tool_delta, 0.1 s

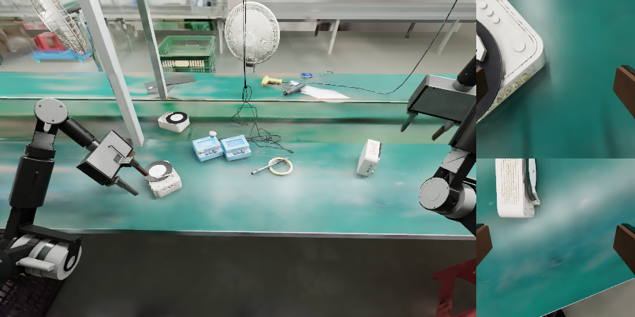R 531 390 541, 8 96 26, 89 4 -45, 74. L -316 548 483, 52 86 -5, -9 0 -100, 74. Base. Head 0 43. Camera 637, 0 68 74, 100 0 0

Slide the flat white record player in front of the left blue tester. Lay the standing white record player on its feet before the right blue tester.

R500500500 L500500500500500500500 B509504499 E500499
